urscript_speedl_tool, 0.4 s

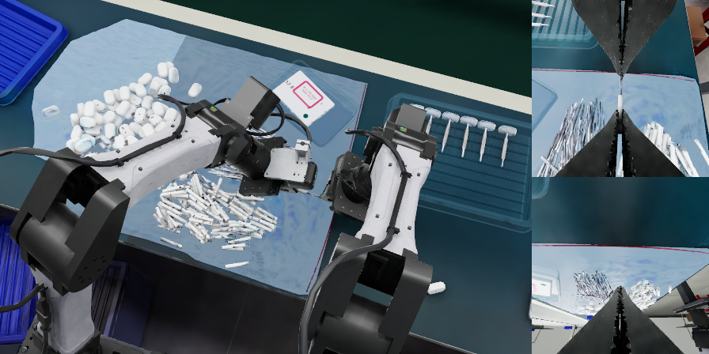R 108 823 277, -41 91 10, -27 -2 -96, 2. L 44 826 295, 61 78 -18, -27 -1 -96, 6. Camera 890, 0 93 36, 100 0 0

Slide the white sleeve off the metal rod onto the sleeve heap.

speedl(in_tool([0.013, 0.002, -0.007, 0.00, 0.00, 0.00]), a=5) # right
rq_move(252) # right
speedl(in_tool([-0.027, 0.005, -0.017, 0.00, 0.00, 0.00]), a=5) # left
rq_move(242) # left
